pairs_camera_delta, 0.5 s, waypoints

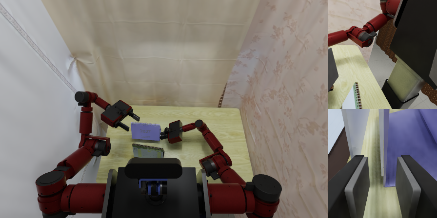R -13 185 1274, -86 33 40, 8 -68 73, 22. L -166 75 969, 83 50 -22, -50 53 -68, 78. Camera 1229, -1 -54 -84

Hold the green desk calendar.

R: position x=+16 y=-5 z=-4 rotation rx=+0.0 ry=+2.8 rz=-2.5 grip=+17 | L: position x=+0 y=-1 z=-2 rotation rx=-10.0 ry=-6.2 rz=+3.0 grip=+1
